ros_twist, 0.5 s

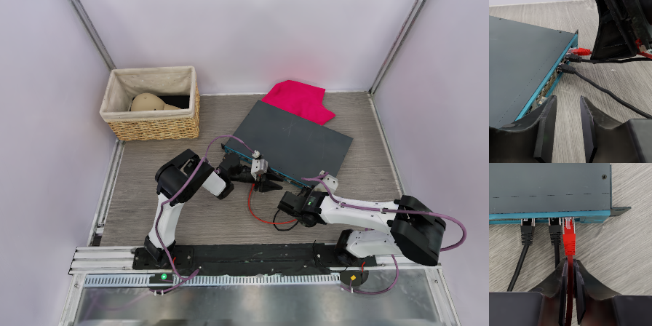R 180 -214 41, 66 -36 -66, -52 -85 -6, 4. L 243 -103 76, -14 -99 0, -99 14 0, 25. Camera -174 6 951, 50 2 -87, -1 -100 -3

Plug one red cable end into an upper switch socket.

right_twist: {linear: {x: 0.004, y: 0.004, z: -0.001}, angular: {x: 0.03, y: -0.01, z: -0.02}}
right_gripper: {position: 0.000}
left_twist: {linear: {x: 0.000, y: 0.000, z: 0.000}, angular: {x: 0.00, y: 0.00, z: 0.00}}
left_gripper: {position: 0.026}
